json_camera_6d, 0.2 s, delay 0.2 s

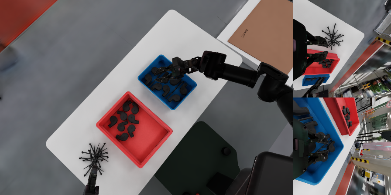R 57 -122 1098, -82 20 54, -9 -97 21, 25. L -252 339 882, -14 -47 87, 35 -85 -40, 19. Camera 1098, -2 -23 -97
{"right": {"position": [0.057, -0.122, 1.098], "rotation": [-0.569, -0.122, -0.813, -0.095, -0.973, 0.212], "gripper": 0.025}, "left": {"position": [-0.252, 0.339, 0.882], "rotation": [-0.926, -0.250, -0.284, 0.352, -0.845, -0.402], "gripper": 0.019}}

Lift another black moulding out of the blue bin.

{"right": {"position": [0.057, -0.122, 1.098], "rotation": [-0.570, -0.122, -0.812, -0.095, -0.972, 0.213], "gripper": 0.000}, "left": {"position": [-0.251, 0.339, 0.882], "rotation": [-0.926, -0.252, -0.282, 0.352, -0.845, -0.402], "gripper": 0.054}}
